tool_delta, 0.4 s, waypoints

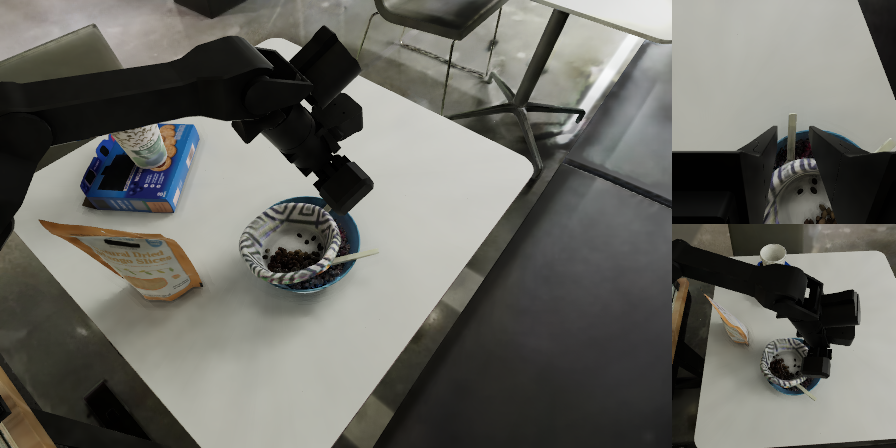R -2 442 397, 37 89 27, 58 0 -82, 28. Camera 572, 0 82 57, 100 0 0

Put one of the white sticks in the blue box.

R502501528500501499492
